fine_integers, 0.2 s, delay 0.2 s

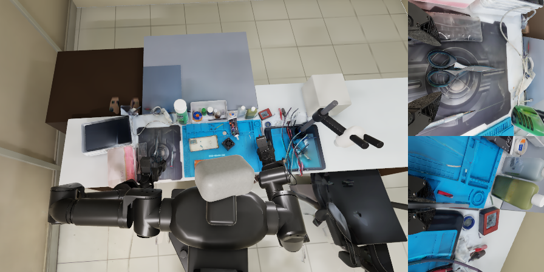R 409 -289 20, 72 -14 -68, 17 -91 38, 9. L 277 321 12, 71 2 -70, 4 -100 0, 76. Camera 13 52 1230, 32 0 -95, 3 -100 1
40872,-28876,2024,26020,4454,10829,888,27726,32051,1191,-28879,-526,-12024,7615

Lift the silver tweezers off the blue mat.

40822,-28024,6459,26211,4923,10811,0,28146,30422,5730,-29259,1266,-12010,6936
